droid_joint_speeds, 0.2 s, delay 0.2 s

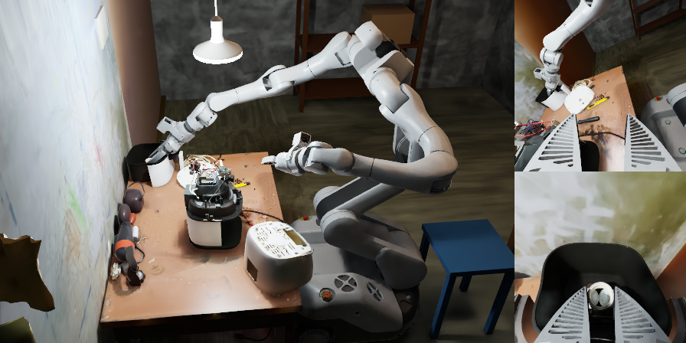R joints 4 -14 -42 -38 57 -32 -25, 833 -261 67, 71 -13 -69, -17 -99 1, 43. L joints 101 67 -44 -132 -27 0 -58, 353 137 265, 27 -77 -58, -91 1 -42, 83. Camera 583 1626 1269, -9 -82 -56, -99 11 0

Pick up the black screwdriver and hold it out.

[-0.01, 0.00, 0.01, -0.01, 0.01, 0.02, -0.04, 0.51, 0.00, 0.00, 0.00, 0.00, 0.00, 0.00, 0.00, 0.29]
